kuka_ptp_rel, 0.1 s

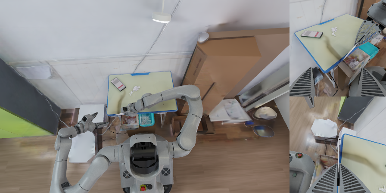R joints 51 -29 -99 -129 85 -55 -7, 373 151 100, 19 49 -85, 95 12 28, 1. L joints 116 41 -76 -144 -46 45 -55, 319 324 150, 55 -50 -67, -67 -74 0, 119. Camera -139 -15 1327, 47 -1 -88, -6 -100 -2

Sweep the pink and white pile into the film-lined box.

R: PTP_REL {A1 0.31, A2 -0.03, A3 0.40, A4 0.10, A5 0.46, A6 -0.27, A7 0.29}
R: GRIP(0.0)
